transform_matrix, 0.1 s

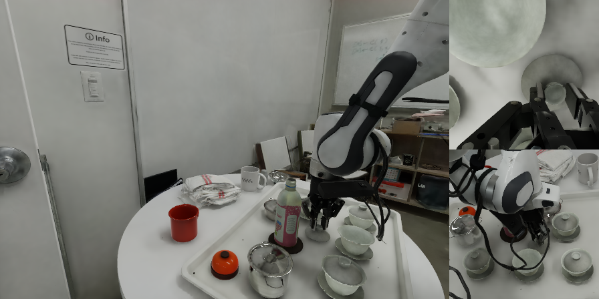R 571 -30 41, -1 -1 -100, 71 70 -2, 25. Camera 425 611 435, 61 -75 -26, -77 -64 2
matrix: -0.705 0.709 -0.015 0.571 0.709 0.705 -0.012 -0.030 0.001 -0.019 -1.000 0.041; gripper: 0.025

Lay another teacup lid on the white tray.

matrix: -0.706 0.708 -0.003 0.575 0.708 0.706 -0.002 -0.029 0.001 -0.003 -1.000 0.040; gripper: 0.000
